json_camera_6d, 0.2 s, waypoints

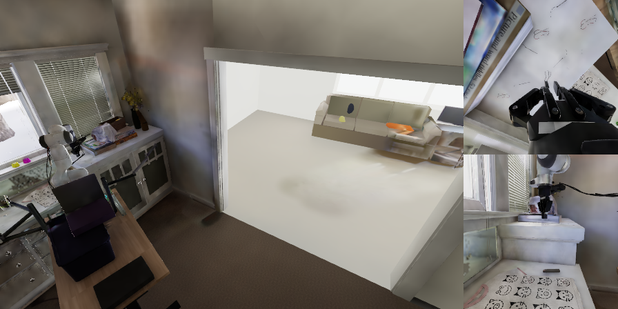R -1627 8 2309, 1 86 51, 11 51 -85, 20. Camera 1477, 0 -85 -52
{"arm": {"position": [-1.627, 0.008, 2.309], "rotation": [0.994, -0.059, 0.087, 0.105, 0.510, -0.854], "gripper": 0.020}}

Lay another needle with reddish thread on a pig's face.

{"arm": {"position": [-1.620, 0.031, 2.324], "rotation": [0.994, -0.058, 0.092, 0.109, 0.526, -0.844], "gripper": 0.020}}
